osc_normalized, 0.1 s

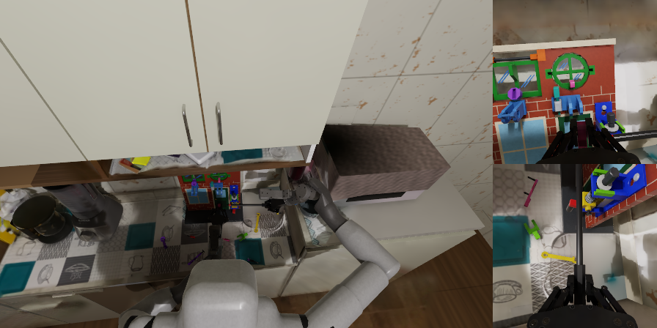R 512 -151 221, 26 53 -80, 95 1 31, 15. L 487 62 254, 96 -5 26, -5 -100 -1, 12. Camera -78 -32 1231, 63 -2 -77, -1 -100 2

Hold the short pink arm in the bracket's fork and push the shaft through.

[0.076, -0.008, 0.065, -0.002, -0.108, 0.026, 1.00, 0.050, -0.010, 0.137, 0.002, -0.124, 0.036, 1.00]
